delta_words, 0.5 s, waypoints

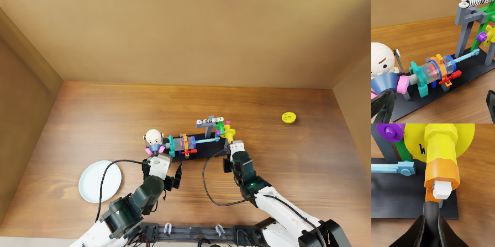R 196 807 298, -9 62 78, 99 -1 12, 15. L -63 671 215, 33 42 85, 94 -2 -35, 92. Camera 895, 0 87 49, 100 0 0

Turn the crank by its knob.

R left 16 up 5 near 3 tipleft 1 close 6 L right 0 tipaway 0 open 1
